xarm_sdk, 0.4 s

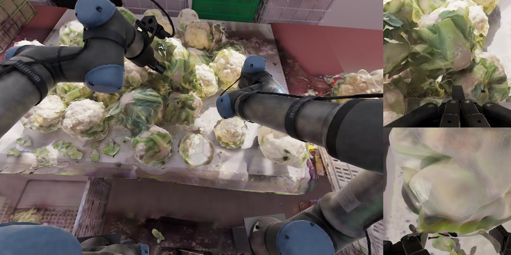R 502 -289 41, -10 -4 -99, 43 90 -8, 72. L 585 45 283, 34 -36 -87, -74 -68 -1, 0. Camera 76 5 760, 48 -9 -87, -10 -99 4
right.set_servo_cartesian([502.0, -288.9, 40.8, -175.6, -4.3, 154.0])
right.set_gripper_position(701)
left.set_servo_cartesian([585.5, 44.7, 283.5, -179.7, -29.8, -47.7])
left.set_gripper_position(1)

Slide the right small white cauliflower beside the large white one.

right.set_servo_cartesian([454.8, -261.9, 42.9, -175.8, -4.2, 164.8])
right.set_gripper_position(697)
left.set_servo_cartesian([585.5, 44.7, 283.5, -179.7, -29.9, -47.7])
left.set_gripper_position(0)
